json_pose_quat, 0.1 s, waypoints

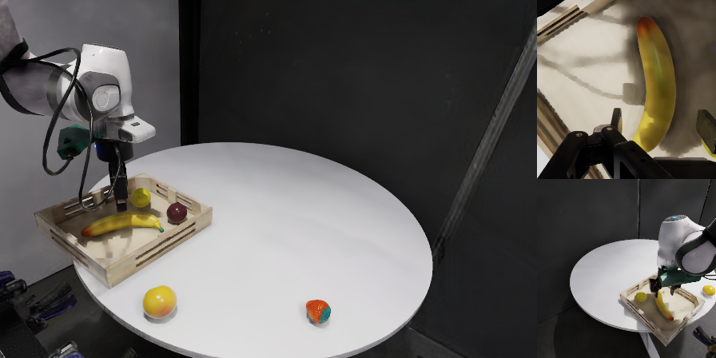R 461 154 86, -3 -3 -100, 47 88 -4, 68. Camera 107 -479 532, 75 48 -46, 58 -80 12
{"arm": {"position": [0.461, 0.154, 0.086], "rotation": [0.009, -0.244, -0.970, 0.018], "gripper": 0.068}}

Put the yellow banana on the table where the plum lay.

{"arm": {"position": [0.470, 0.157, 0.085], "rotation": [-0.002, -0.253, -0.968, 0.002]}}
